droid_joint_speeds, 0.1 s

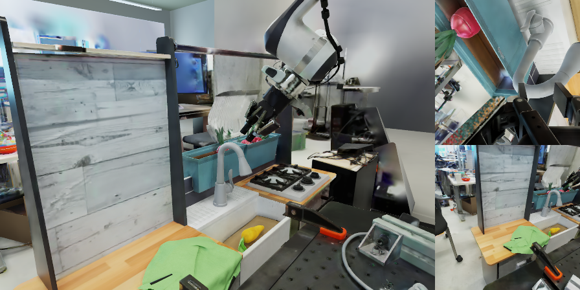R joints -68 48 38 -102 20 153 -133, 631 -334 242, 52 32 -79, -84 37 -40, 34. Camera 147 306 409, 67 -70 -24, -72 -69 0

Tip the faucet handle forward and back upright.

[-0.05, 0.52, 0.06, 0.49, -0.01, -0.09, -0.31, 0.60]
